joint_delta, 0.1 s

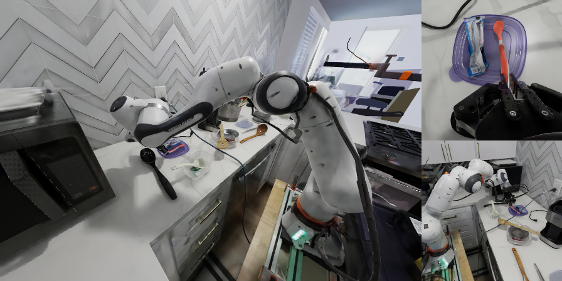R joints 3 37 27 -81 -45 103 -42, 676 160 35, 8 -47 -88, -99 8 -13, 13. Camera 160 493 480, 48 -70 -53, -80 -59 6

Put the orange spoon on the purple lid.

R506491492474474520530487
